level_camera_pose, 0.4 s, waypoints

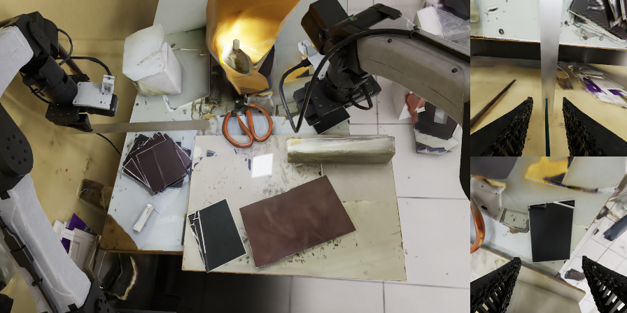R 87 646 412, -8 98 19, 92 0 40, 94. L -421 651 434, 0 100 -1, -4 -1 -100, 45. Camera 690, -14 89 44, 99 15 0
R522661353492598519592500540094 L395663359500600499496499400045

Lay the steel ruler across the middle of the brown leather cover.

L395663358501600498496498400045
